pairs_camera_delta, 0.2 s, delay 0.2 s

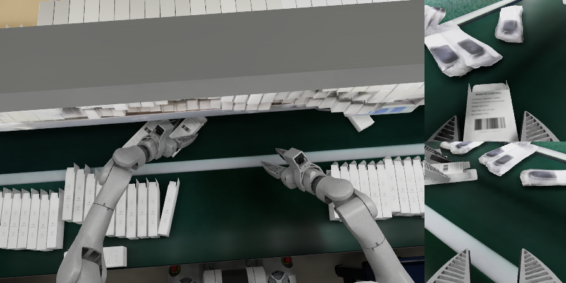R 202 57 1285, -43 -27 86, 78 -60 20, 60. L -97 -45 1401, 52 -33 79, 75 61 -24, 78. Camera 1313, -2 -35 -94

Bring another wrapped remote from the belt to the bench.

R: grip=+2 | L: position x=-2 y=-12 z=-22 rotation rx=+0.0 ry=-0.3 rz=-1.2 grip=+2
